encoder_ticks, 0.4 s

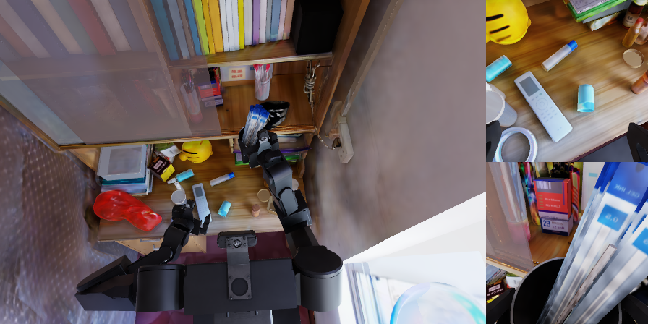R joints -39 0 18 -129 -13 -10 88, 442 -61 543, 88 40 -24, 41 -91 -3, 79. L joints 3 -49 -51 137 26 39 -48, 294 159 253, 70 -32 -64, -43 -91 -1, 99. Camera -47 -24 1391, 43 -1 -90, -6 -100 -2
1605,2051,2258,585,1903,1932,3047,79,2084,1496,1469,3605,2342,2494,1501,99

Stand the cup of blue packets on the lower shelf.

1599,2062,2257,578,1903,1932,3044,71,2084,1496,1469,3605,2342,2494,1501,100
